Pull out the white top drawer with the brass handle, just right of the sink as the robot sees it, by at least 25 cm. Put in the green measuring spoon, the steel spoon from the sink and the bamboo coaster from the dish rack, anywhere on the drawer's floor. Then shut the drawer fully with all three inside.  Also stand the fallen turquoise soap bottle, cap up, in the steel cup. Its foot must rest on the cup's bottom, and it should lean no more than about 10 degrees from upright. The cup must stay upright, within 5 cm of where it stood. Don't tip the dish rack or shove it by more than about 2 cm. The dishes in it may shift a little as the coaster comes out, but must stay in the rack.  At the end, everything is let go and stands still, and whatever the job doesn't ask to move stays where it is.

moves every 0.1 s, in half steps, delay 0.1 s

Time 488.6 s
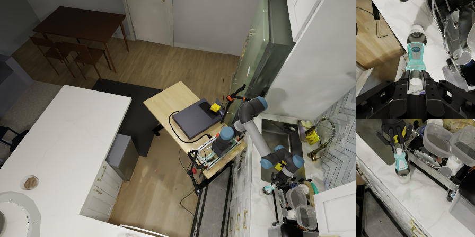C557 R684871340473590466577499437021

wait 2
R501518498
R505562496
R508620493
R511668496
R507688500
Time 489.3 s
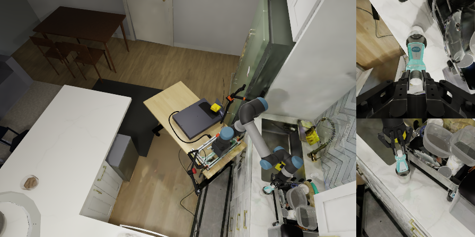C557 R685878340473590466577499437021

R505668506
R501620508
R500574507
R499540504
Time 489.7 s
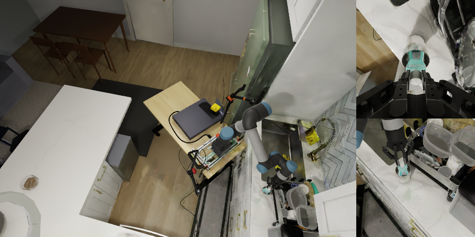C557 R686897340473590466577499437021

R499520502
R500510500
R500506500
hold
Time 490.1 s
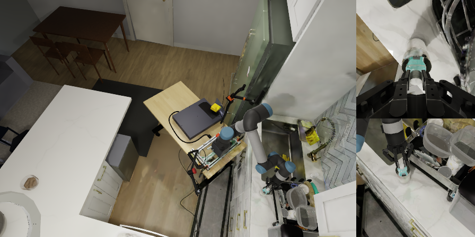C557 R686901341473590466577499437021

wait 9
R501496498
hold
hold
R500498500500500500521
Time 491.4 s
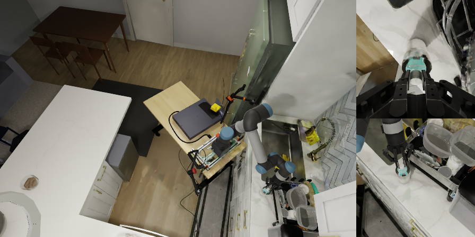C557 R686901341473590466577499437021

R500500500500500500521
R500500500500500500521
R500500500500500500521
R500500500500500500517
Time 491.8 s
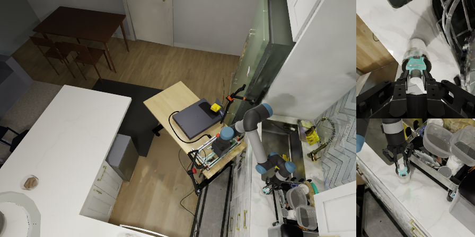C557 R686901341473590466577499437041

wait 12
R500498500
R500496503
R504480508
R508464513
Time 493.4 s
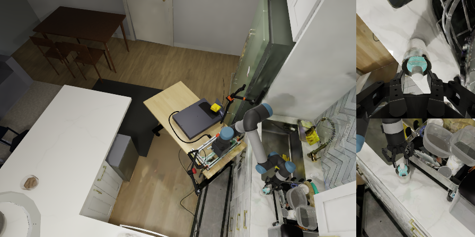C557 R686901341473590466577499437042

R504434521
R499408529
R489384534
R481366538
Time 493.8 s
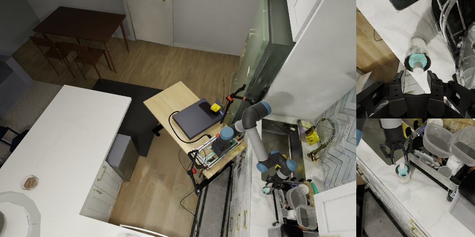C557 R686894343473590466577499437042

R479378534
R480394530
R484426521
R490454513
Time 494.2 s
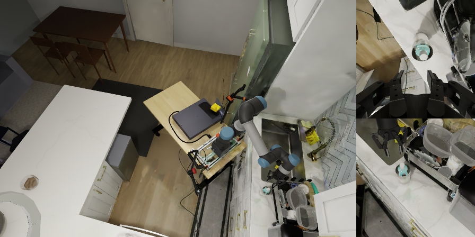C557 R684880347473590466577499437042

R494474505
R496488502
R497494500
hold
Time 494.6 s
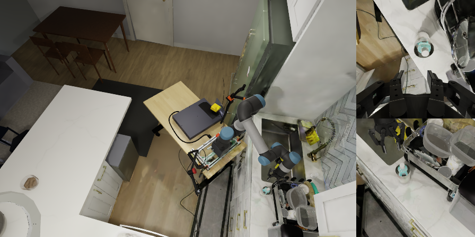C557 R683875348473590466577499437042

hold
hold
hold
hold
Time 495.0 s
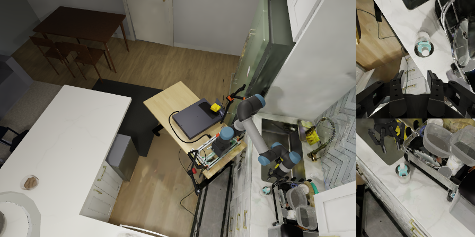C557 R683875348473590466577499437042

hold
hold
hold
hold
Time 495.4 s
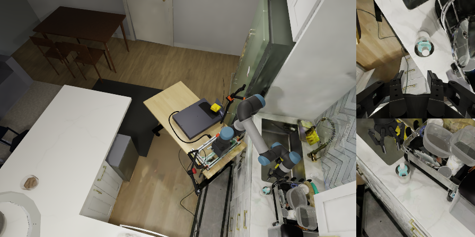C557 R683875348473590466577499437042

hold
hold
hold
hold
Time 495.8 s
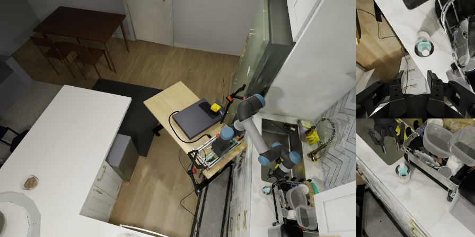C557 R683875348473590466577499437042

done
